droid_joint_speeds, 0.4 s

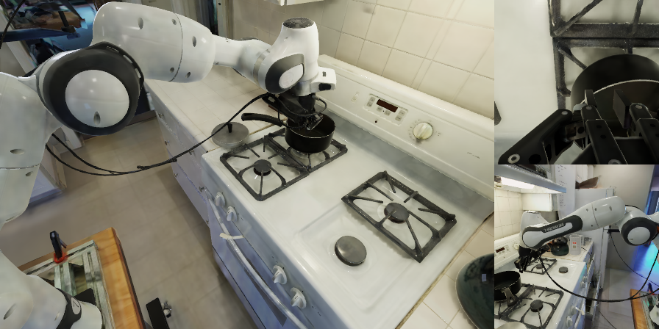R joints 26 42 -23 -73 16 128 -1, 800 127 150, 28 1 -96, -6 100 -1, 24. Camera 277 -335 634, 39 60 -70, 84 -54 0

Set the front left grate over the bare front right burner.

[0.16, -0.12, 0.03, -0.20, -0.06, -0.33, 0.17, 0.72]
